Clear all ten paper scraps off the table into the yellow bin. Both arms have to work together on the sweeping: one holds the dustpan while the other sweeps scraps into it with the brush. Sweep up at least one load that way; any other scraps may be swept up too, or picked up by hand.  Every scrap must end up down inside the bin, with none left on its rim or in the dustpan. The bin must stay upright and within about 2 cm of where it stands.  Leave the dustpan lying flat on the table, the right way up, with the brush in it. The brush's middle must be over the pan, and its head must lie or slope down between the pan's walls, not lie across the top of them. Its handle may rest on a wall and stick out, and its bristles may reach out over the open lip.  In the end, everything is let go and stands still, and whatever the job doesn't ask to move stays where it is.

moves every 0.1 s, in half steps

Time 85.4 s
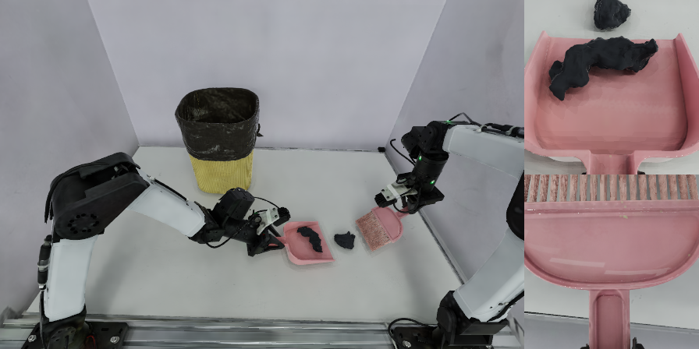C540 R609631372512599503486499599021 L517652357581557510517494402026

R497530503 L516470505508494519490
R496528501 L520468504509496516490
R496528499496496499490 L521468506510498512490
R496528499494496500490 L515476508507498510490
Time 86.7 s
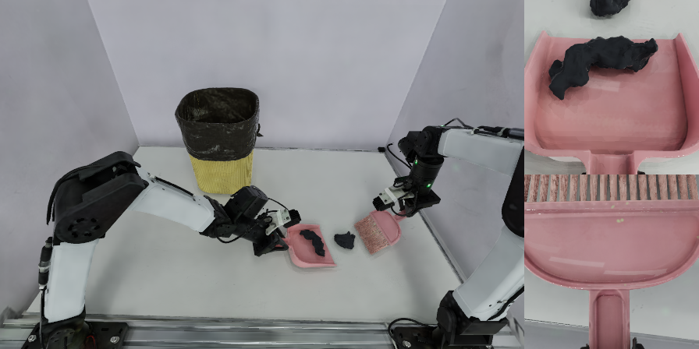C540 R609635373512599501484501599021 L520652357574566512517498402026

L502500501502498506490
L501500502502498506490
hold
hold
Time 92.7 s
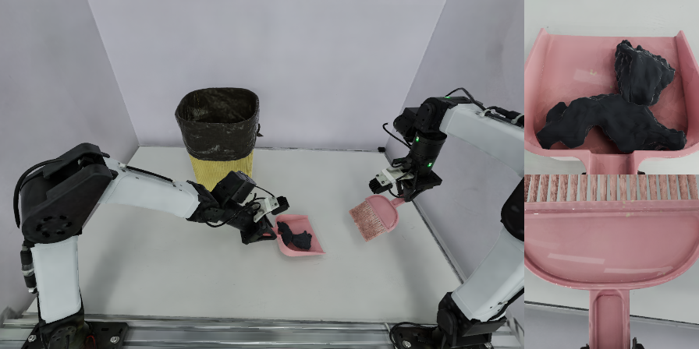C540 R600618371510600501484500599021 L511644360572569512521495402026

R508502498 L535342527521506454490
R505506496 L535344527522506456490
R503508497 L537344526524506455490
R501508498 L541350523524506455490
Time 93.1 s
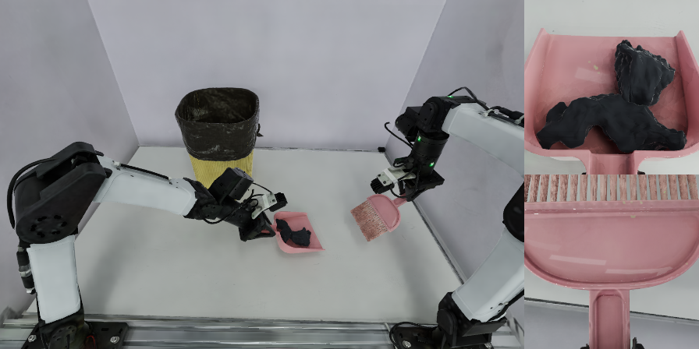C540 R601617371511599502484500599021 L510642361572568512522494403026

R499508498 L544358520523506458490
R500506500 L544364520523506458490
R498504501 L542364521523506459490
L541362523523506459490
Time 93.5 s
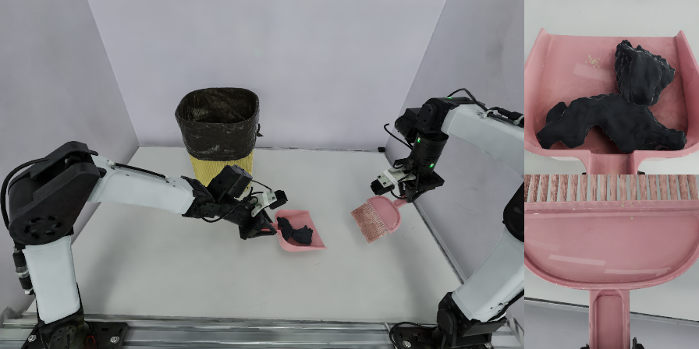C540 R601618371511599501484501599021 L511637360575565511520494402026

L531348534524502457490
L520348544525500459490
L506358548522498464490
L506384540518498471490
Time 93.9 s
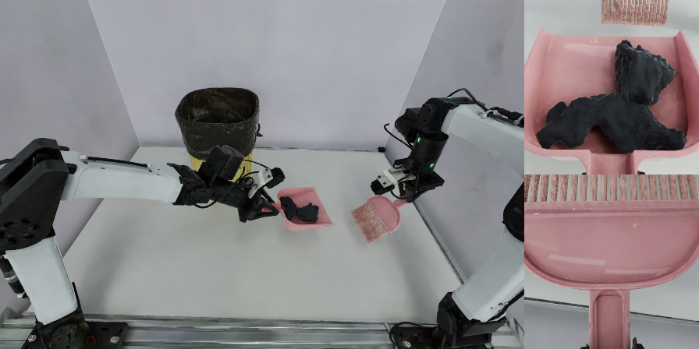C540 R601618371511599501484501599021 L512621365583554516520497402026

L501388537517498474490
L496390535516496476490
L488386537516496478490
L492396534515496481490
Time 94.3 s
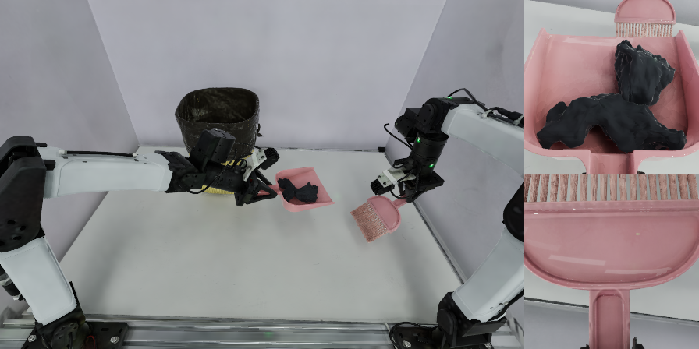C540 R601618371511599501484501599021 L510611369586548519522499402026

L488392535517494480490
L483396534516494483490
L476394539514492485490
L482404537514494485490
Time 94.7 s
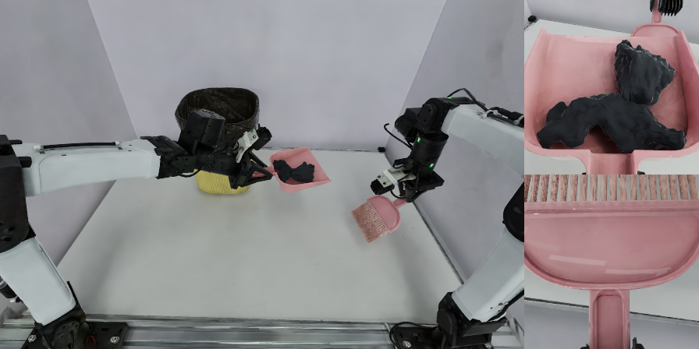C540 R601618371511599501484501599021 L506598375587543524526501403026

L478402538515492487490
L473406535514490490490
L465402542514488490490
L469412537514490491490
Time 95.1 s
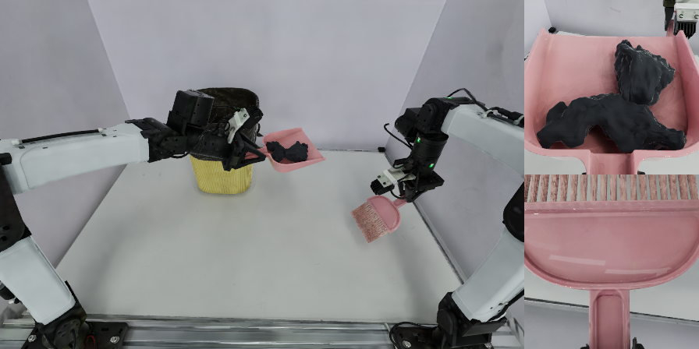C540 R601618371511599501484501599021 L502590379587541528530502405026

L464414540512486492490
L462416539511486496490
L453416546512482498490
L464430538511486496490
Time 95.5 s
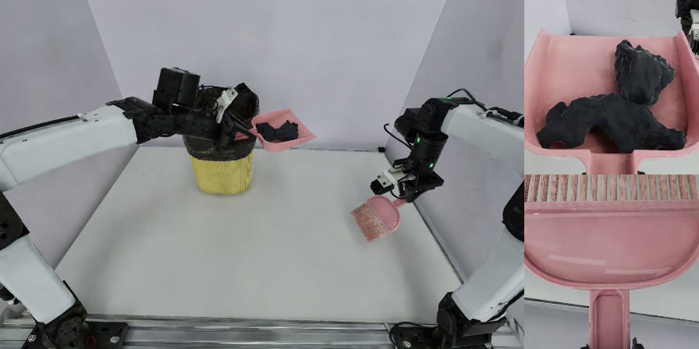C540 R601618371511599501484501599021 L495578385585539535537503407026

L458438542510482499490
L451446546509478503490
L460450541509480503490
L451450553510476505490
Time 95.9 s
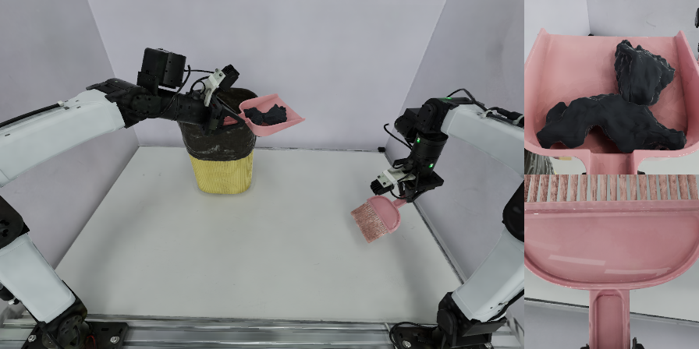C540 R601618371511599501484501599021 L488571389581540542544504410026

L444462557509474508490
L434466566505470511490
L425474575504468513490
L424488580503468516490
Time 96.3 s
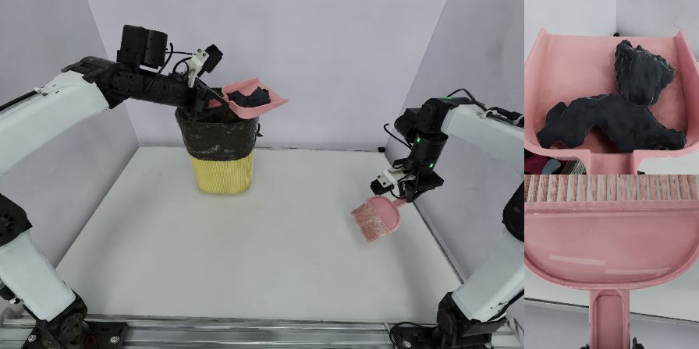C540 R601618371511599501484501599021 L477563395574543552555505417026

L424502580500468519490
L423514578499468517490
L423516578499468517490
L421516577501468516490
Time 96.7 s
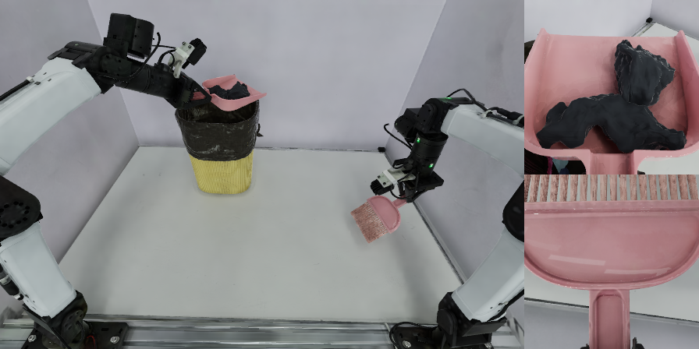C540 R601618371511599501484501599021 L466564403565549559565505424026

L422512578502470514490
L420514579505472511490
L430514574505476511490
L445512565509480508490
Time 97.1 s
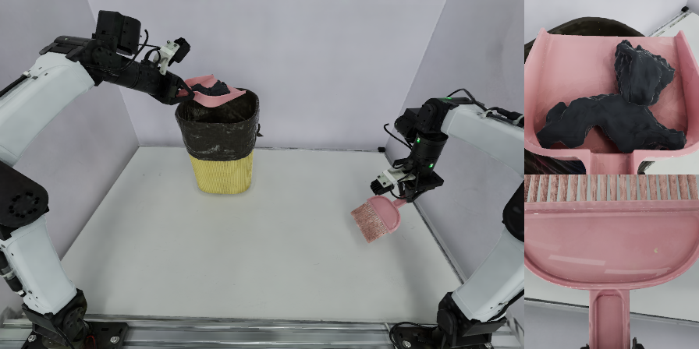C540 R601618371511599501484501599021 L453566411553554566575506434026

L461506558511486507490
L476504551515492516490
L483504553520494525490
L490506555527498540490
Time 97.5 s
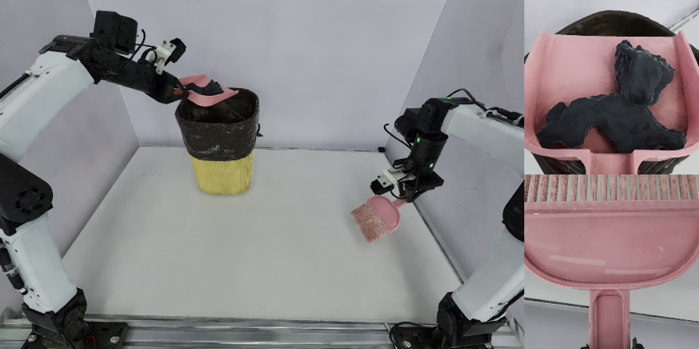C540 R601618371511599501484501599021 L448567415548555568577512437026

L494506554530502549490
L497506551532504555490
L504504547533508559490
L507504542531510562490
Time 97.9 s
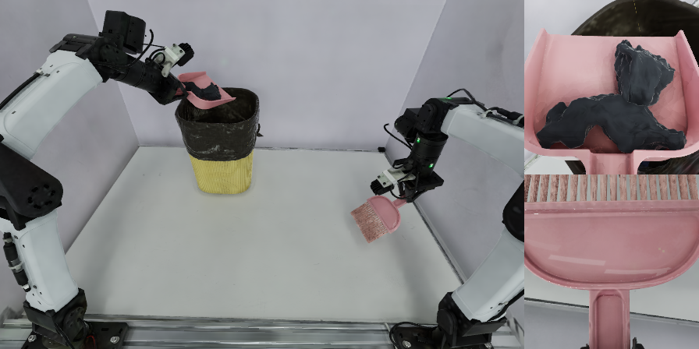C540 R601618371511599501484501599021 L447567418538558572571532437026

L505502543529510562490
L505502543529510562490
L505502543528510563490
L507506538526510563490
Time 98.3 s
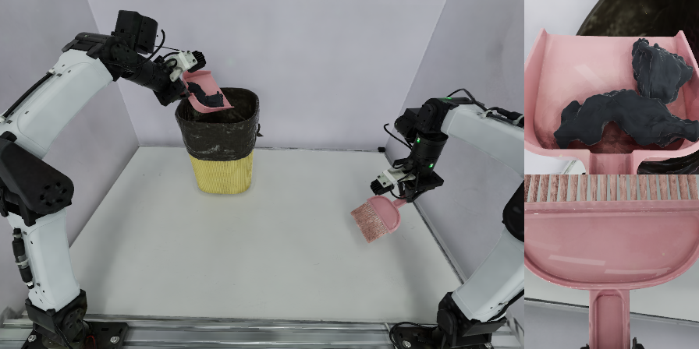C540 R601618371511599501484501599021 L448568420527559576552557437026

L509502537526512563490
L511502534524512564490
L511500534524512564490
L512498532524514564490
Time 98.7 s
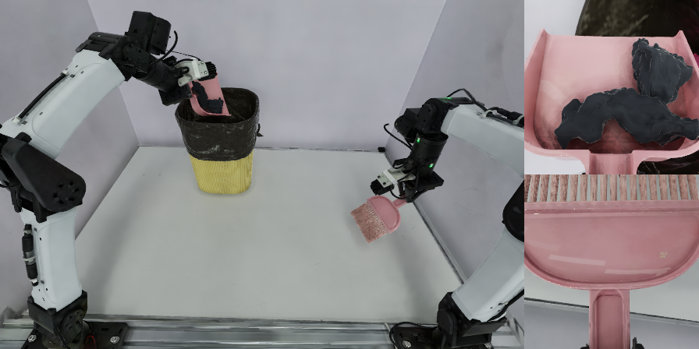C540 R601618371511599501484501599021 L450568422518560578529573438026

L511500530522514564490
L513498529519514563490
L515496529519514563490
L516498526519514563490
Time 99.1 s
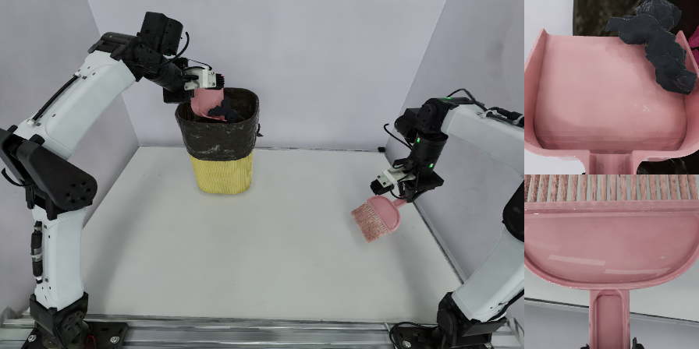C540 R601618371511599501484501599021 L452568423510558581502581441026

L517502522517514564490
L519500519517514564490
L519498521517514562490
L515498523515510548490
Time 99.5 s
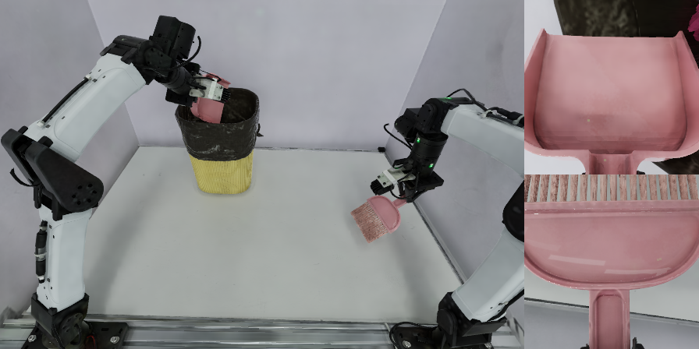C540 R601618371511599501484501599021 L455569422504557582478581445026

L513496521513508544490
L512494519513506542490
L512494519512504534490
L512498519511502524490
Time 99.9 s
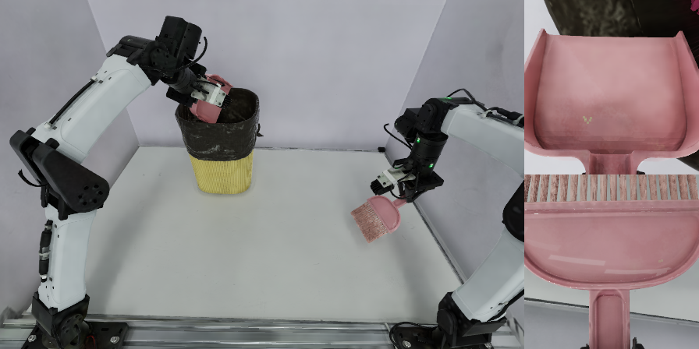C540 R601618371511599501484501599021 L456568422499555584460576450026

L508502520509498514490
L506502521507496510490
L506502521509494508490
L506502521508494506490
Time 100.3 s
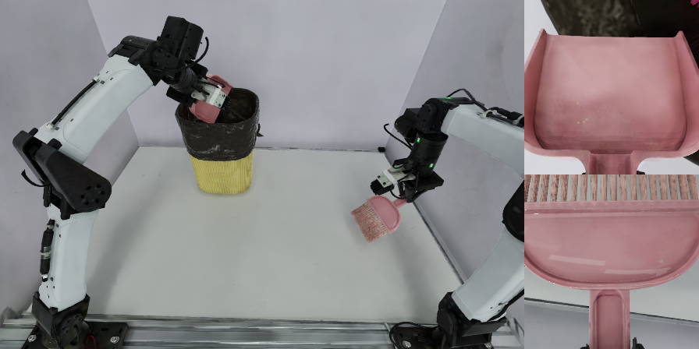C540 R601618371511599501484501599021 L456568423497554584457575450026

L508502519507496504490
L509498516507498502490
L508494512506498500490
L504490507506500498490
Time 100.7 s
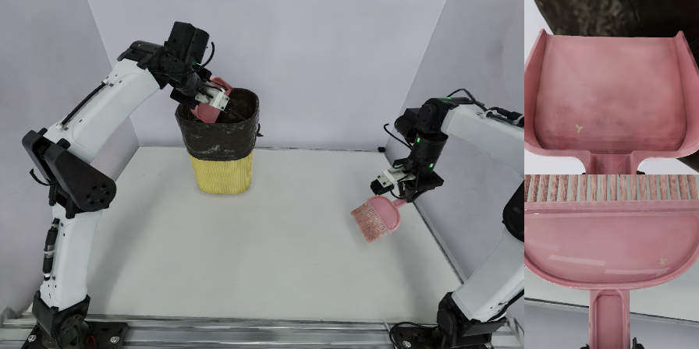C540 R601618371511599501484501599021 L457570425495553584455574450026

L501488502
L499488498
L499492496
L496496493
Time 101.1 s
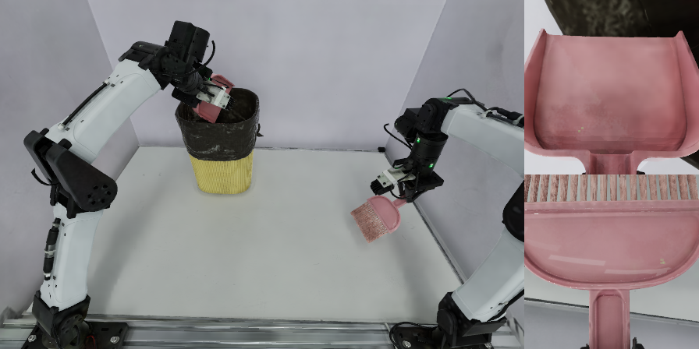C540 R601618371511599501484501599021 L458568426495551586456576452026

L496498493
L496498493
L496496493
L496490493
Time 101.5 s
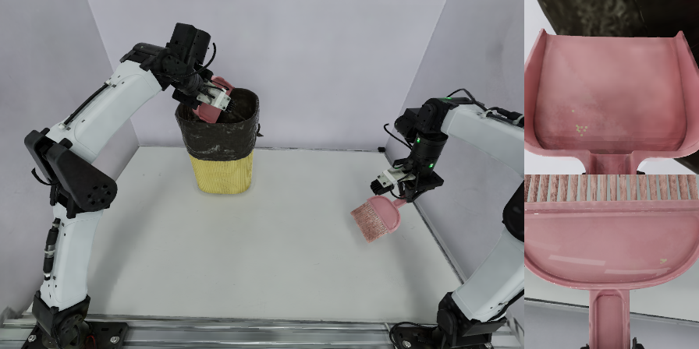C540 R601618371511599501484501599021 L458570426495552585456575451026

L496488493
L496490495
L499496498
L500504500
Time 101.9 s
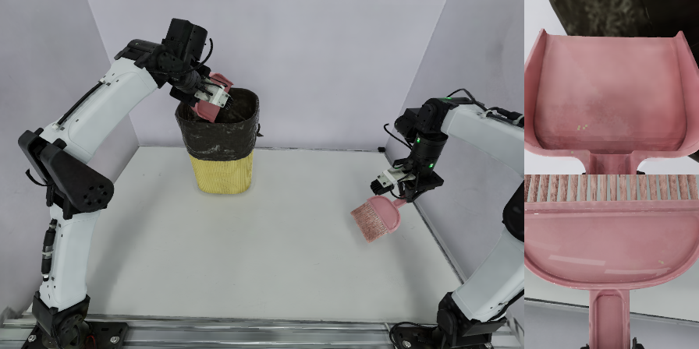C540 R601618371511599501484501599021 L457567424496551586456576453026

L501508502
L501508502
L501508502
L501508502
R487504498505516503490 L512482490504496486490
